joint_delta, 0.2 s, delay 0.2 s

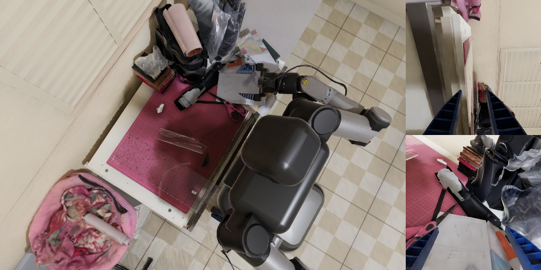R joints 57 -31 -29 -139 75 -32 3, 254 -329 120, 86 30 -42, 46 -82 36, 99. L joints 63 20 -25 -86 13 -76 10, 53 243 20, 100 4 0, 0 0 100, 36. Camera 182 133 1205, 9 -15 -99, -85 -52 0

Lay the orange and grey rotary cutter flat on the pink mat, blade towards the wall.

R470300409508634447433488 L500500500500500500500501
